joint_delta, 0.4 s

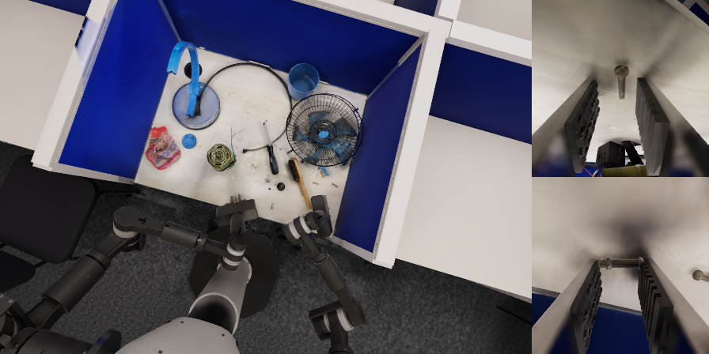R joints 122 -91 41 79 4 -108 108, 475 -297 16, 15 -30 -94, 89 45 0, 23. L joints 43 100 7 -77 -23 98 59, 426 56 16, 43 24 -87, -49 87 0, 23. Camera 435 -57 1228, 9 2 -100, 28 -96 0

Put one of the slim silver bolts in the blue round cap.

R500500500500500500500477 L501500500500503499500477
